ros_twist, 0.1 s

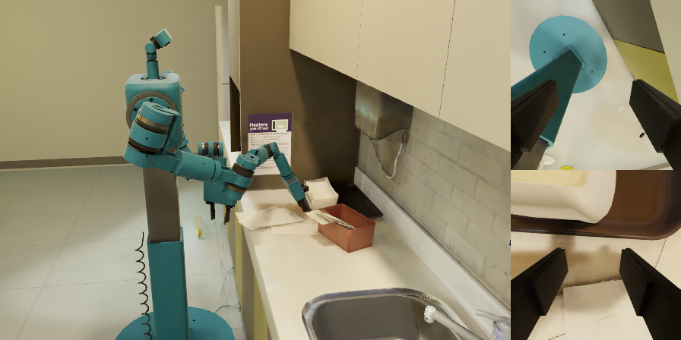R 586 23 47, 43 4 -90, 8 -100 0, 47. L 230 18 18, -4 -11 -99, 83 -56 3, 61. Camera 125 -1769 884, 13 93 -34, 99 -14 0

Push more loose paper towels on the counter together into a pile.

right_twist: {linear: {x: 0.007, y: 0.016, z: -0.016}, angular: {x: 0.00, y: 0.00, z: 0.00}}
right_gripper: {position: 0.047}
left_twist: {linear: {x: -0.026, y: -0.029, z: -0.025}, angular: {x: -0.01, y: 0.02, z: -0.03}}
left_gripper: {position: 0.061}
